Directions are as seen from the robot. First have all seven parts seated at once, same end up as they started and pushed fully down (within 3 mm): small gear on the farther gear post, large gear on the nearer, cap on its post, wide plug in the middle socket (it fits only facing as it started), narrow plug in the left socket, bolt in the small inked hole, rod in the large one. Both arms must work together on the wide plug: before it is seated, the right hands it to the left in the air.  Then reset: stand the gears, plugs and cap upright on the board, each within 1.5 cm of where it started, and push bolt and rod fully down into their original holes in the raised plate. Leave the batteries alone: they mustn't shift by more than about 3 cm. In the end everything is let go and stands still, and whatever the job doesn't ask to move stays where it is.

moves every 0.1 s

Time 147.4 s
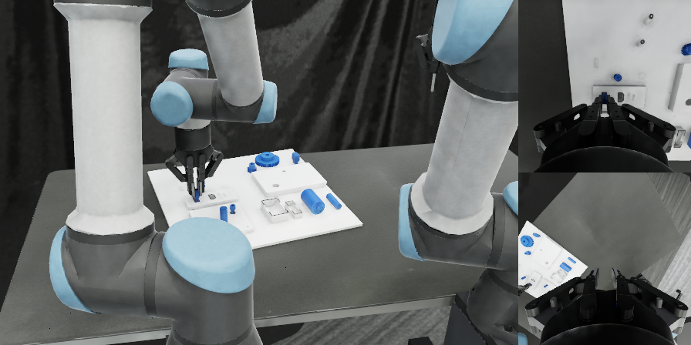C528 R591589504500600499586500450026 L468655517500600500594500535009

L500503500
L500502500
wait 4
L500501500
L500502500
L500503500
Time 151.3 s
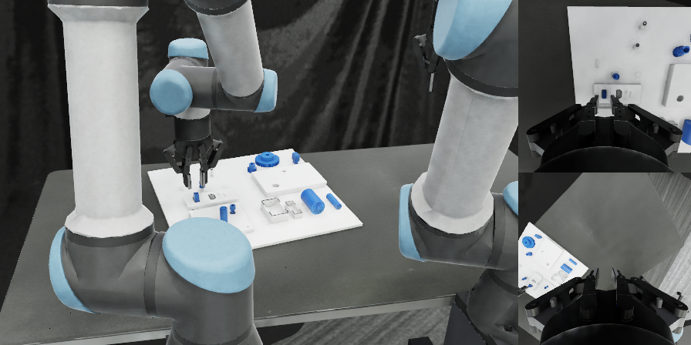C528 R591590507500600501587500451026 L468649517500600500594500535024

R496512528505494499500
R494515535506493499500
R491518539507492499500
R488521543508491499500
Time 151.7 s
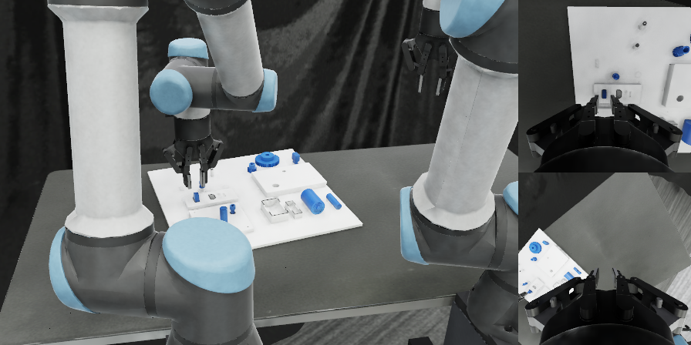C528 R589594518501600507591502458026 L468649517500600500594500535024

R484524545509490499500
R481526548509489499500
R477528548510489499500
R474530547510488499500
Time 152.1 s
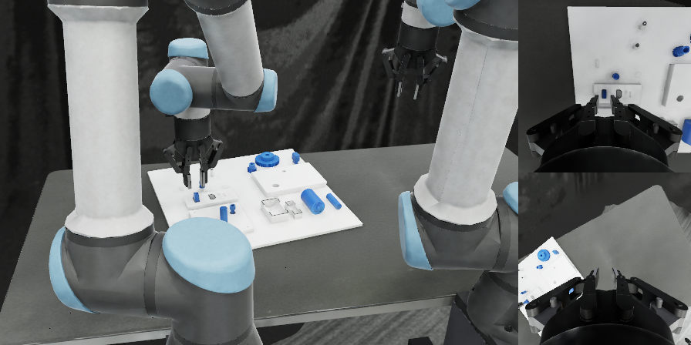C528 R582604537500598521596506472026 L468649517500600500594500535024

R470532545511487499500
R467534542511487499500
R464535539512487499500
R462535534511487499500
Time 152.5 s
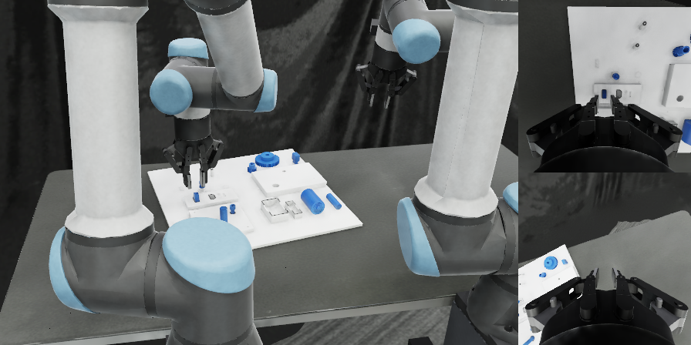C528 R570616553497593535599507489026 L468649517500600500594500535024

R459535530512486499500
R458535524511487499500
R457534519512487499500
R458533514511488499500
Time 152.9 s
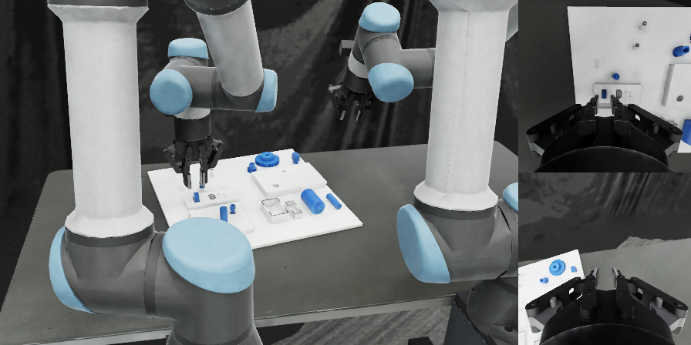C528 R555628562491587548600506506026 L468649517500600500594500535024

R459531509511488499500
R461530504510489500500
R463528500510489500500
R466526497510490500500
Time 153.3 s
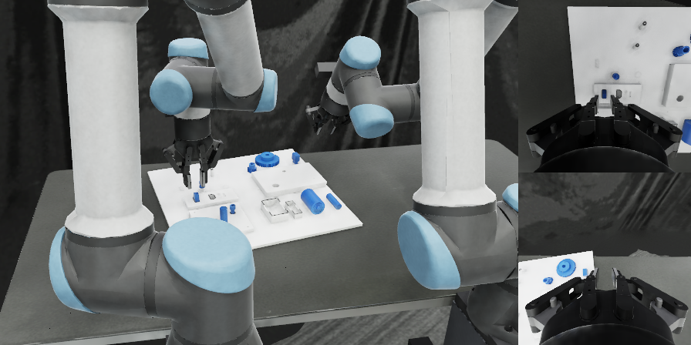C528 R541638564484580558598504521026 L468649517500600500594500535024

R468523494509490500500
R472520492508492500500
R475518492507493500500
R479515492506494500500
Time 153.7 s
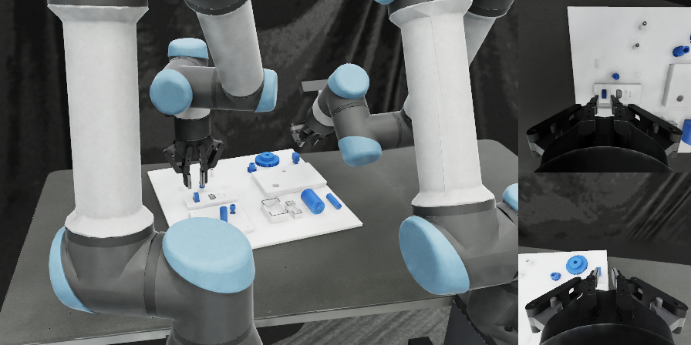C528 R531645562478573564595502531026 L468649517500600500594500535024

R484512492504495500500
R489509493503496500500
R493506495502498500500
R496504497
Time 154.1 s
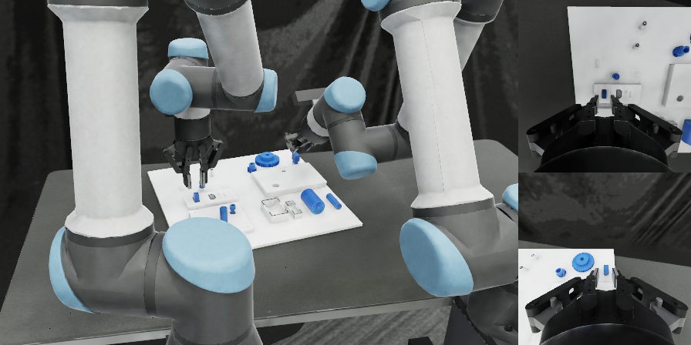C528 R528647560475571566594501535026 L468649517500600500594500535024

R498502498
R499502499
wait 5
R502502502500498500500
R505505505500497500500
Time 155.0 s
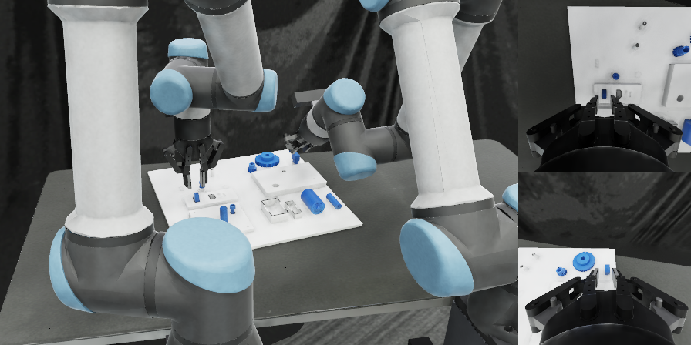C528 R527648560475571566594500535026 L468649517500600500594500535024

R504509506
R503512505
R500513504
R500513504
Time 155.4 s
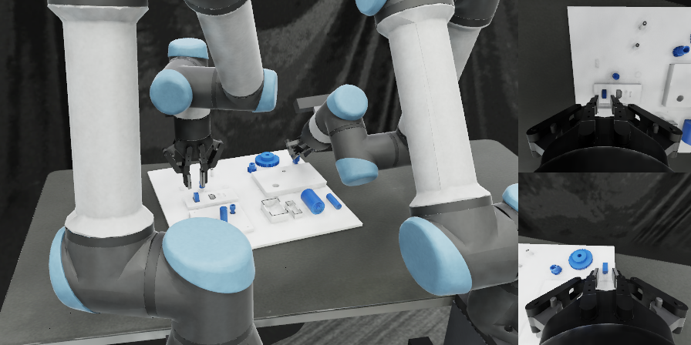C528 R528652561473571565593501537026 L468649517500600500594500535024

R500510504
R500508504
R500506503
R500505503
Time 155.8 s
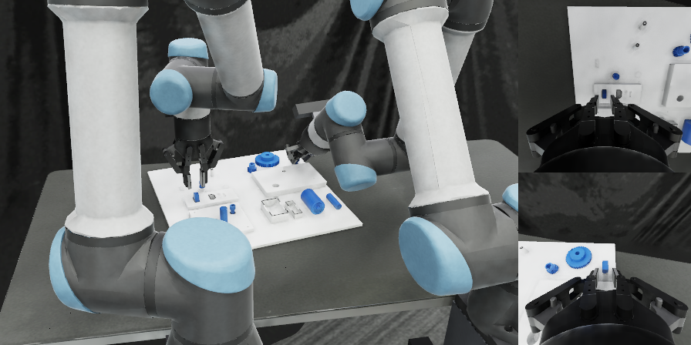C528 R528655562473571565593501537026 L468649517500600500594500535024

R500502502500500500492
R500500502500500500492
R500499502500500500492
R500499502
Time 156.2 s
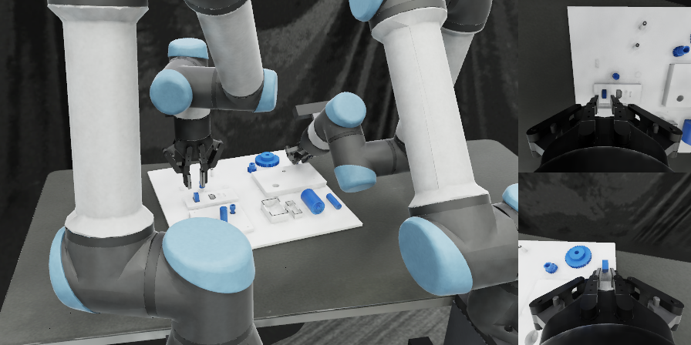C528 R528656562473571565593501537018 L468649517500600500594500535024

R500499502
hold
R501499501500500500482
R501499501500500500482
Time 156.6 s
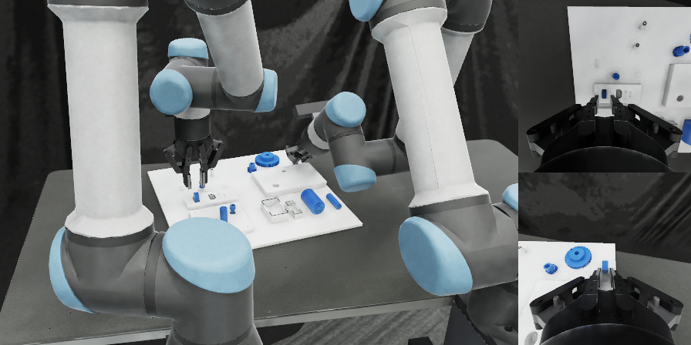C528 R528656562473571565593500537014 L468649517500600500594500535024

R501499500500500500483
R500499500500500500489
R500499500500500500489
R500499500500500500489
R500493500
R500487500
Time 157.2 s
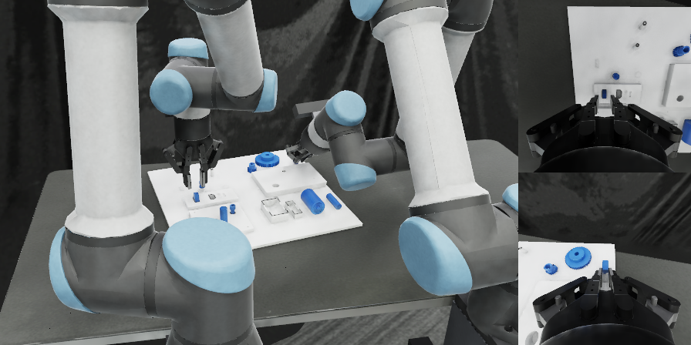C528 R528655563473571565593500537011 L468649517500600500594500535024

R500486500
R500486500
R500486499
R500483499
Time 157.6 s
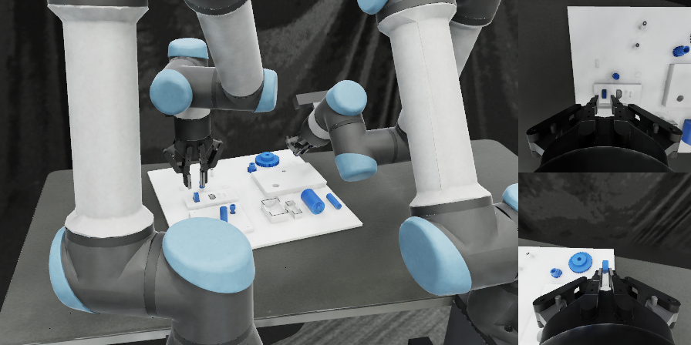C528 R528649563473571565593500537011 L468649517500600500594500535024

R500486499
R500486500
R500486500
R500488500
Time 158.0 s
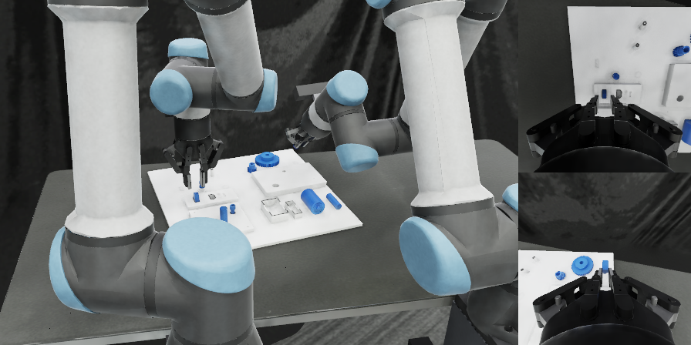C528 R528644563473571565593501537011 L468649517500600500594500535024

R500493500
hold
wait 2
L502499503
L509497514
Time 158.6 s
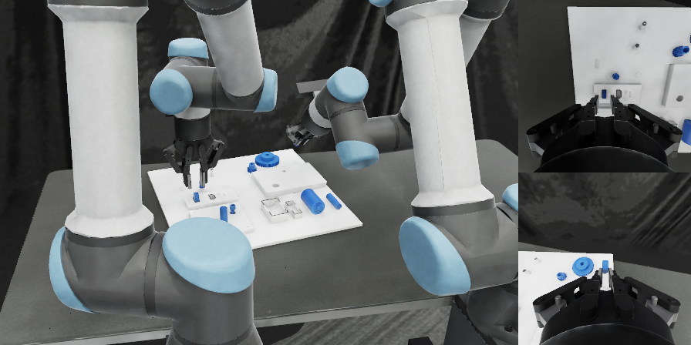C528 R528643562473571565593501537011 L468649518500600500594500535024

L519493529498500499500
L531491544497500498500
L540489554496500497500
L549488560495500497500
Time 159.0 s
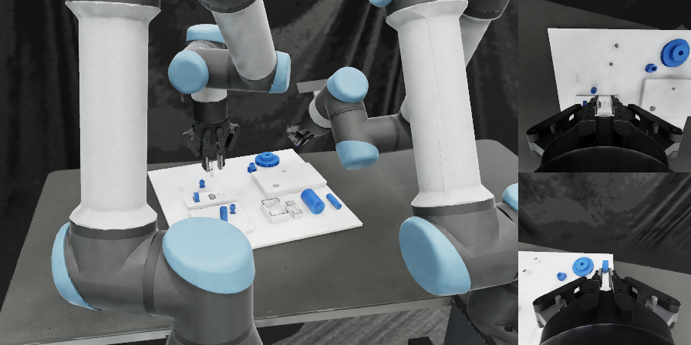C528 R528643563473571565593500537011 L477646531502600497594499535024

L556488563494500497500
L562488562494499498500
L565490558494499498500
L565491552494499498500
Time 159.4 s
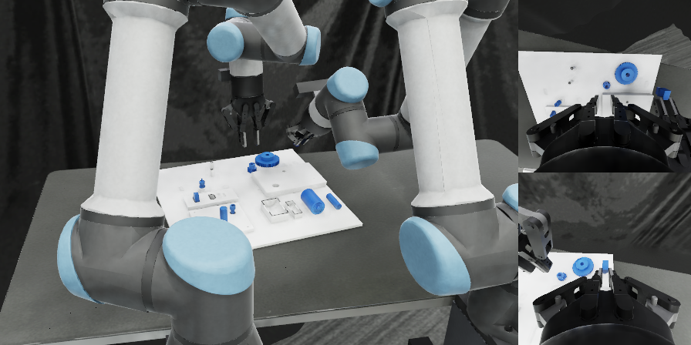C528 R528643563473571565593500537011 L500640556506599489593499537024

L563493545494500498500
L558495536494500499500
L550496528495500499500
L539499519496500499500
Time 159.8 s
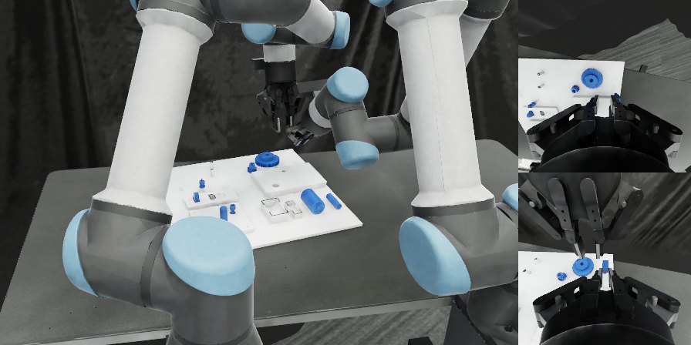C528 R528643563473571565593500537011 L519638569508598482593500537024

L526500512
L513502505
L506502501
L503502500
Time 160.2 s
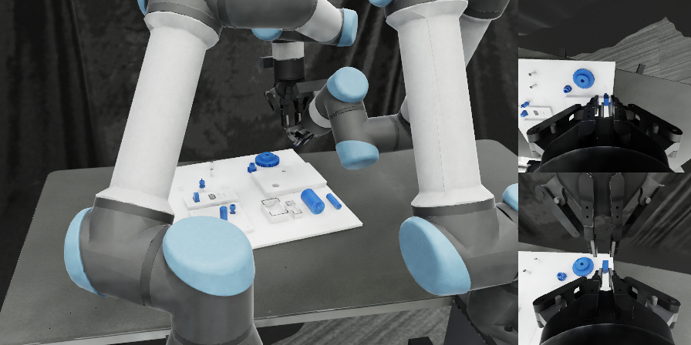C528 R528643563473571565593500537011 L524637571508598481593500537024

L503502500
L503502500
L503502500
L502501500
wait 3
L502506498
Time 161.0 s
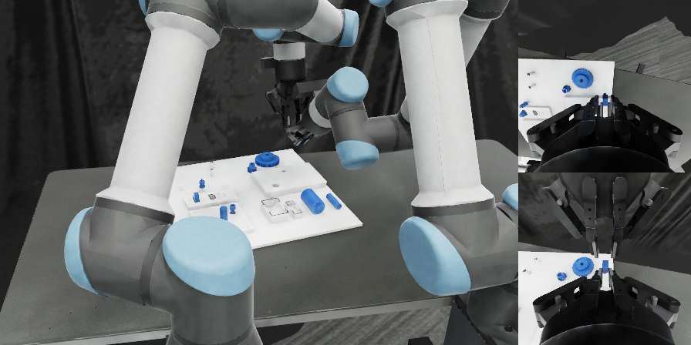C528 R528643563473571565593500537011 L524638571508598481593500537024

L502511497
L502513496
L502511497500499500500
L501509498
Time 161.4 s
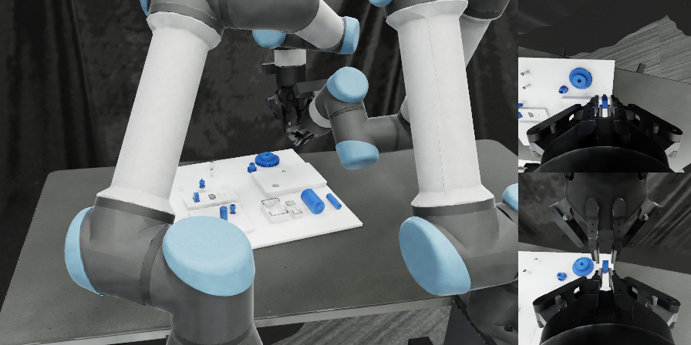C528 R528643563473571565593500537011 L525642570508598481593500538024

L501508498
L500505499500500500494
L500503499500500500494
L500501499500500500494
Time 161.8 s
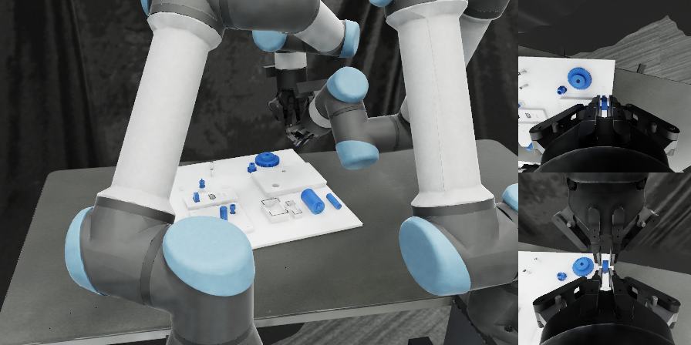C528 R528643563473571565593500537011 L525643569508598481593500538018

L500501499
hold
hold
L499500500500500500482
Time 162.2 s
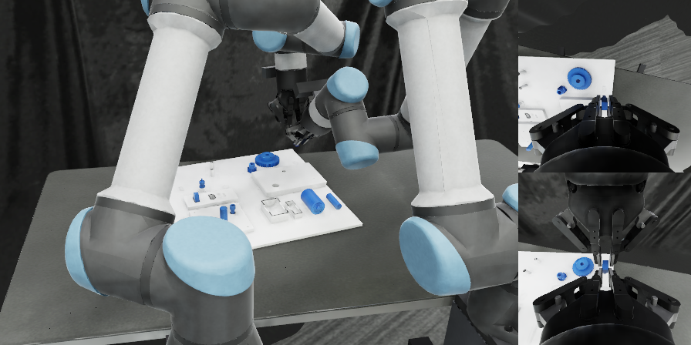C528 R528643563473571565593500537011 L525643569508598481593500538018

L500500500500500500482
L500500500500500500482
L499500500500500500489
L500500500500500500489
L500500500500500500489
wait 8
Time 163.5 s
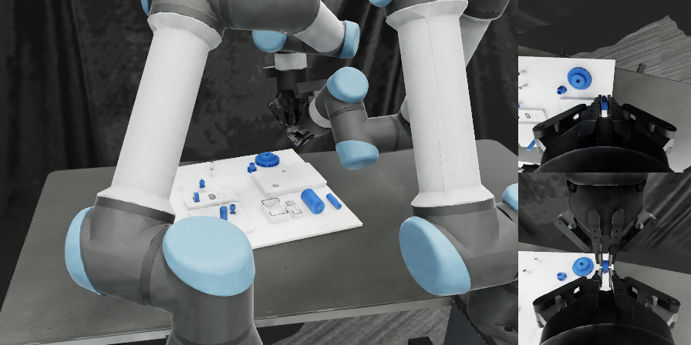C528 R528643563473571565593500537011 L525643569508598481593500538011

R500500500500500500523
R500500500500500500523
R501497497500500500523 L500499500
R502494494500500500514
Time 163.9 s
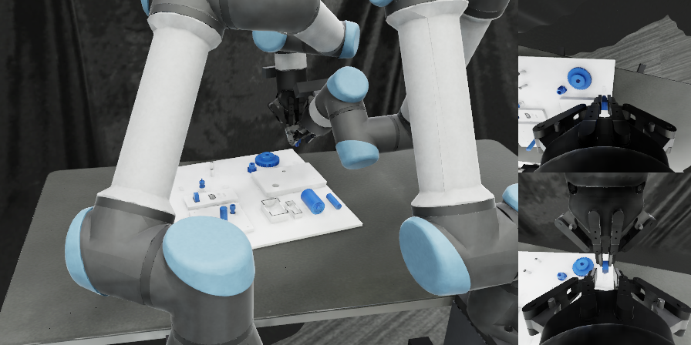C528 R528643562473571565593500537033 L525643569508598481593500538011

R503493492 L499498500
R503496494 L499498501
R503497494 L500497501
R503497494 L500497501
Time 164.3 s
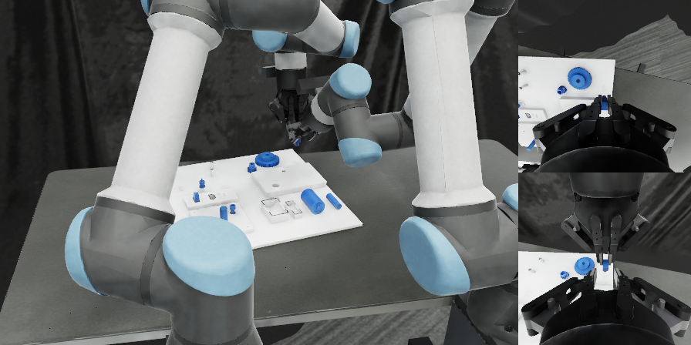C528 R529640560473570566593500537034 L525643569508598481593500538011

R503496494 L499497501
R503497494 L499496501
R503498495 L499496501
R503499495 L500496501
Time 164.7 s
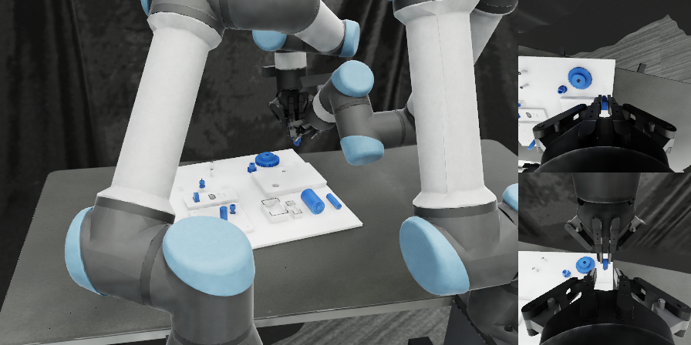C528 R529638559473570566593500537034 L525643569508598481593500538011

R502499496 L500496502
R502499495 L500496502
R502500495 L499496501
R502500495 L499496501
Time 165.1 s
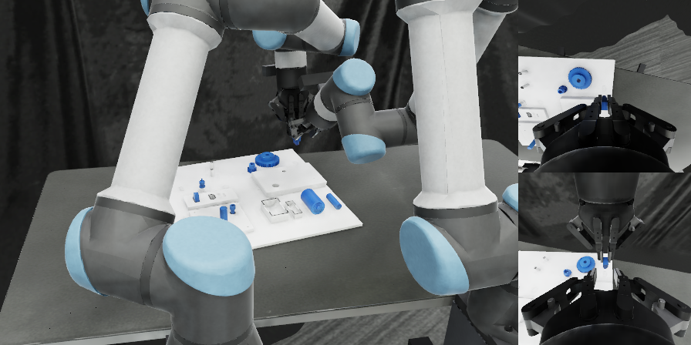C528 R530637557473570566593500537034 L525642569508598481593500538011

R502500496 L499497501
R502500497 L500498501
R502501497
R502501497 L499498500
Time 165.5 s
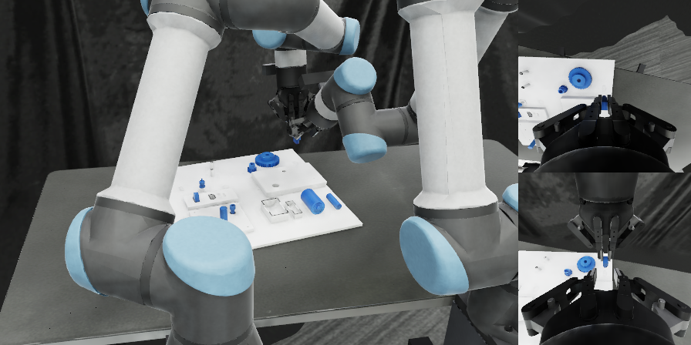C528 R530636557473570566593500538034 L525642569508598481593500538011

R502501497
R502500497 L499498501
R502501496
R502500496 L500499500
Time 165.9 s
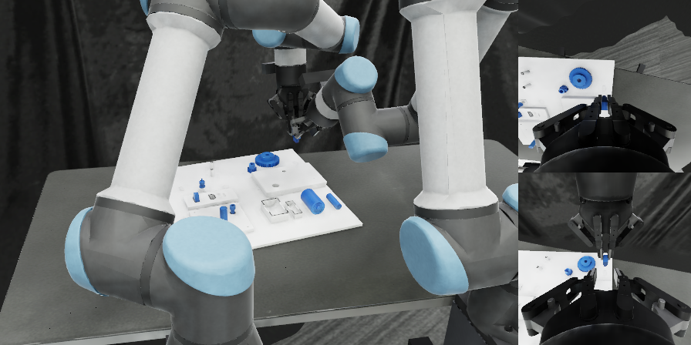C528 R530636556473570566593500537034 L525641570508598481593500538011

R502501497
R502500497 L500500500
R502501497
R501501497
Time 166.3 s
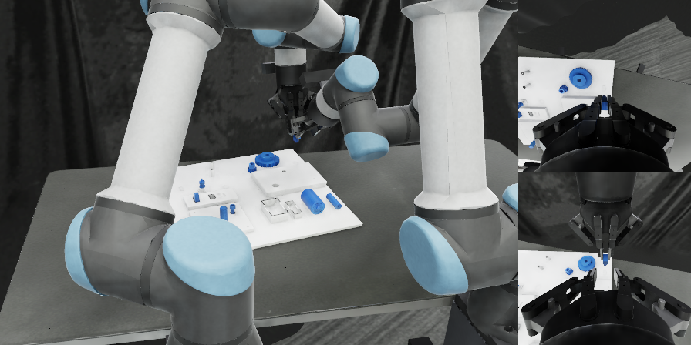C528 R531635556473570566593500537034 L525641570508598481593500538011

R501502498
R501503498
R501503498
R501502499
R501502499
hold
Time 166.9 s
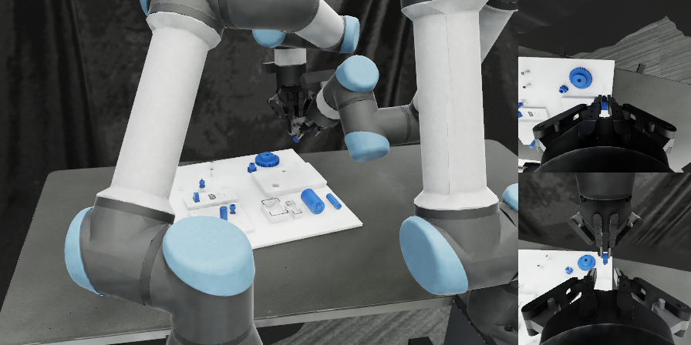C528 R531635555473571565593500537034 L525641570508598481593500538011

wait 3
L494501496
L476504486
L453507471500501500490
L433511455
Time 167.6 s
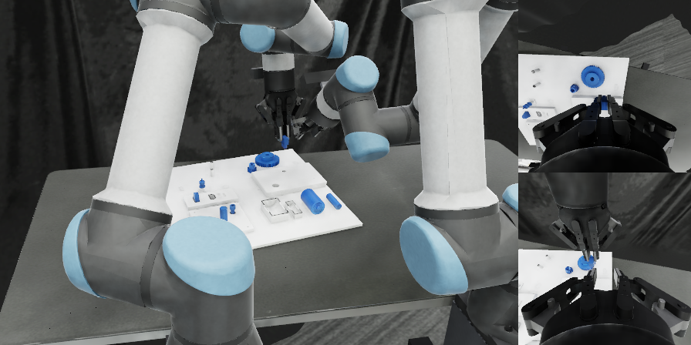C528 R531635555473571565593500537034 L514643563508598480593500537011

L422513440
L419516429500501500490
L424516424
L435515426501502500490
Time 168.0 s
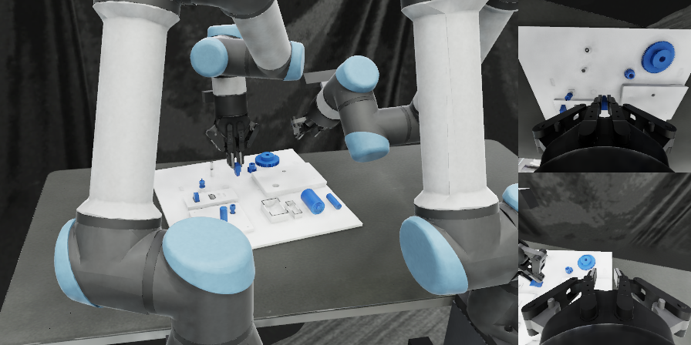C528 R531635555473571565593500537034 L486650537507598480593500536011

L451512436
L470507458
L487502482
L496499496
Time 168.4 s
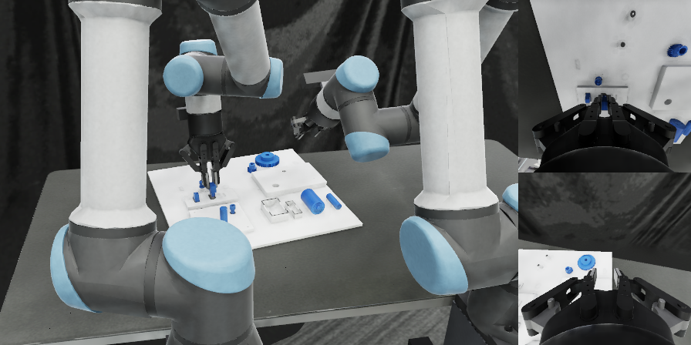C528 R531635555473571565593500537034 L476653523507598480594500535011

hold
hold
hold
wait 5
R517493504501503500500
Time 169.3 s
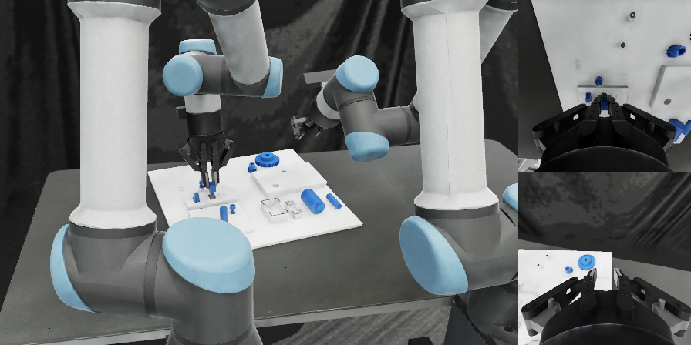C528 R531635555473571565593500537034 L476652523507598481594500535011

R559478511503512500500
R608460512506522501500
R637452504507529501500
R630456492507528501500
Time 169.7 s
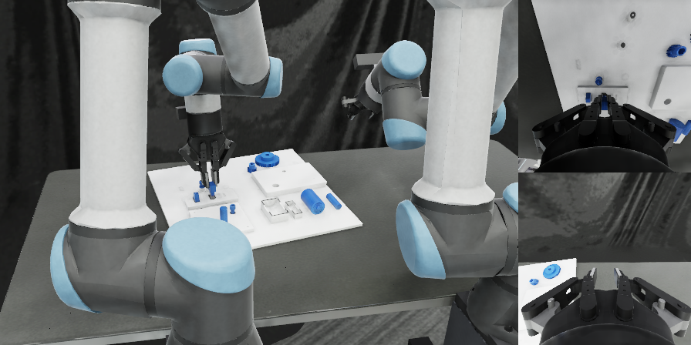C528 R569623558492566574599500511034 L476652523507598481594500535011

R591470488505520500500
R542486492503509500500
R510496498
hold
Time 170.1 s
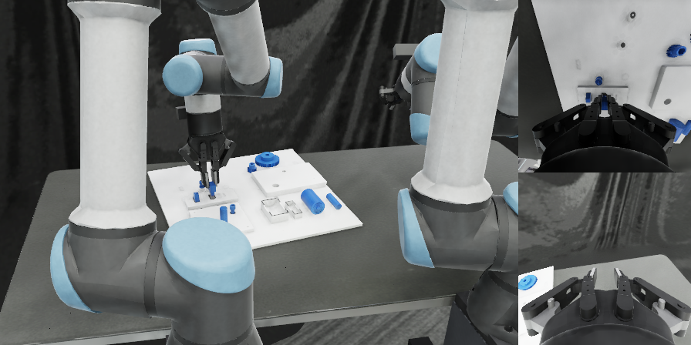C528 R585617556501564577600500499034 L476652523507598481594500535011

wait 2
L500501500
L500502500
L500502500
L500503499
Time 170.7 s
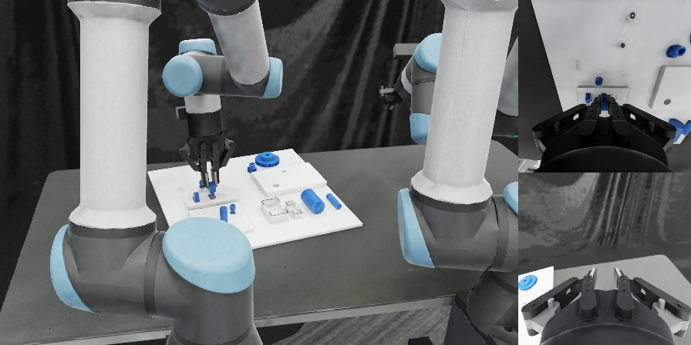C528 R585617556501564577600500499034 L476652523507598481594500535011

L500504499
L500504499
L500504499
L500504499
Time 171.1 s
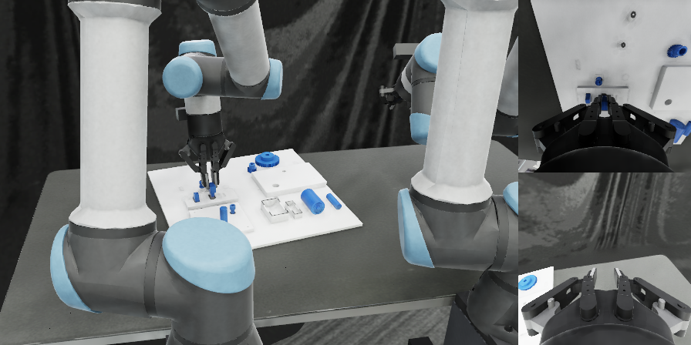C528 R585617556501563577600500499034 L476653523507598481594500535011

L500504499
L500504500
L500505500
L500505500
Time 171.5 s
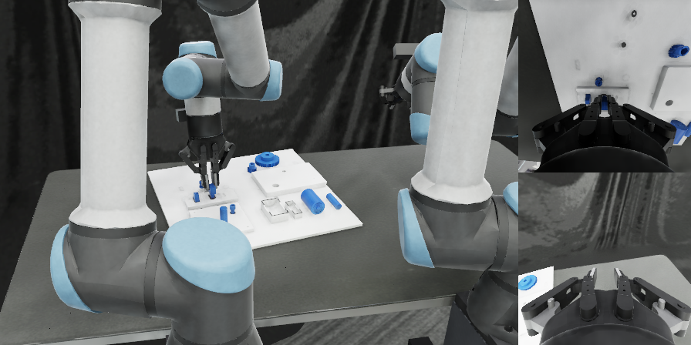C528 R585617556501563577600500499034 L476654523507598481594500535011

L500505499
L500504499
L500504499
L500503500
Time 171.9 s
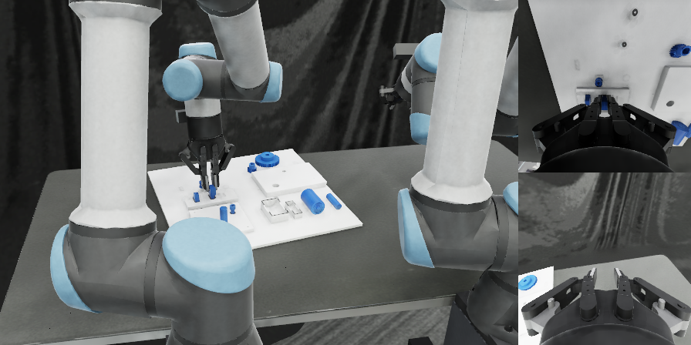C528 R585617556501563577600500499034 L476654523507598481594500535011

L500503500
L500502500
L500502500
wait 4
L500501500
L500502500
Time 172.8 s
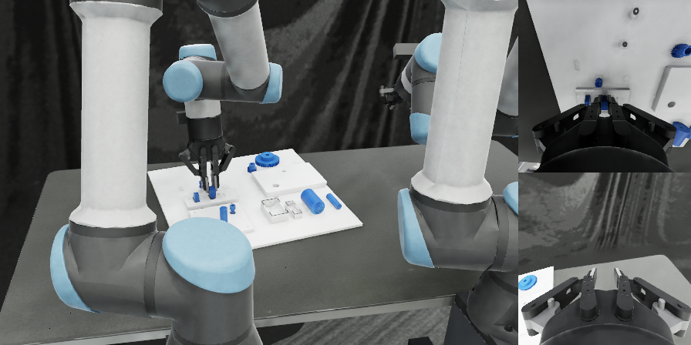C528 R585617556501563577600500499034 L476655523507598481594500535011

L500503500
L500504500
L500503500
hold
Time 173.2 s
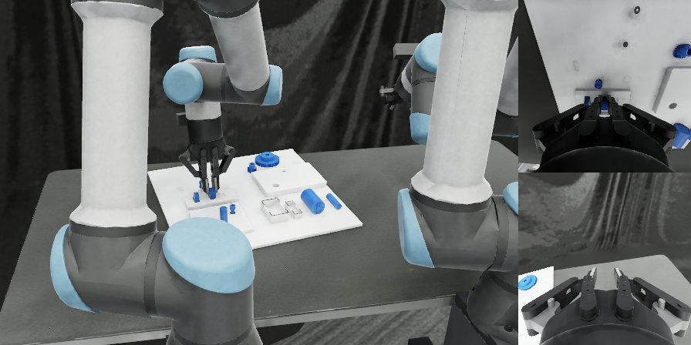C528 R585617556501564577600500499034 L476656523507598481594500535011

L500500500500500500515
L500500500500500500515
L500500500500500500515
L500500500500500500507
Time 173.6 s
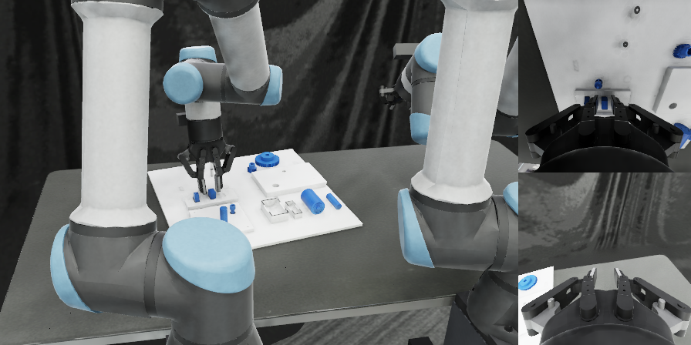C528 R585617556501564577600500499034 L476656523507598481594500535026

L500494500
L500488500
L500484500500500500520
L500483501500500500520
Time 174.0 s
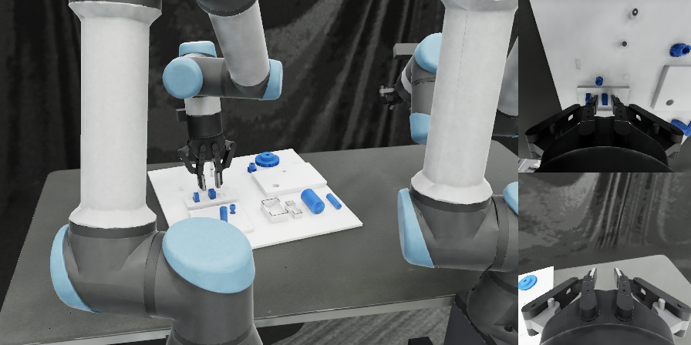C528 R585617556501564577600500499034 L476653522507598480594500535033

L500488501500500500519
L500493501501500500508
L500497501
L500497501
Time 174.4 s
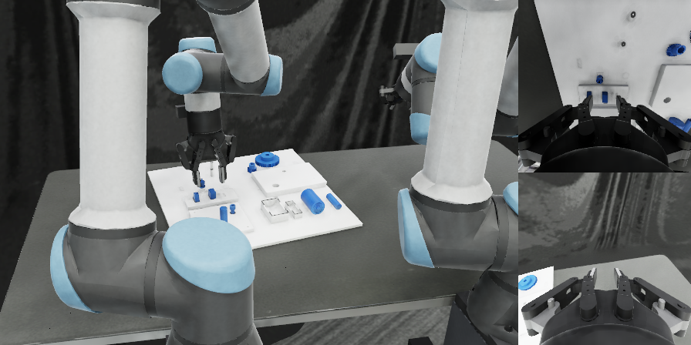C528 R585617556501564577600500499034 L476651522507598480594500535046

L501497501
L501497501
L500498501
hold
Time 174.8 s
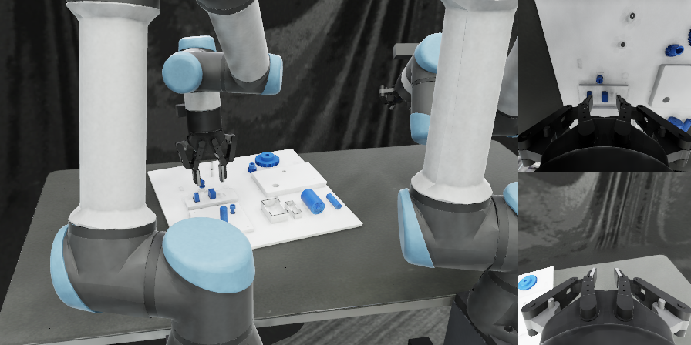C528 R585617556501564577600500499034 L476651523507598481594500535046

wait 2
L506499512
L521499540504501502500
L542499574508501504500
L562500596511501506500
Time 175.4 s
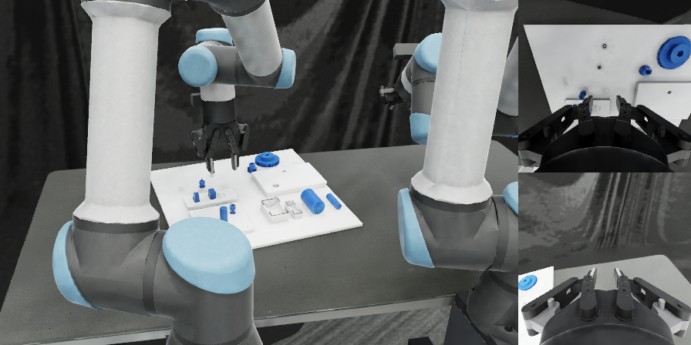C528 R585617556501564577600500499034 L485650540504599487594501534046

L572501599512500505500
L571503584511500503500
L552504555508500502500
L526504524503500501500
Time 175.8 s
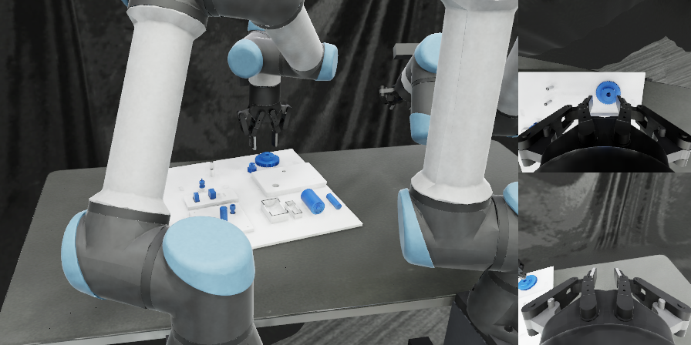C528 R585617556501564577600500499034 L507649567500600500594500535046

L507504506
L501503500
L501504499
L501503500
L501503500
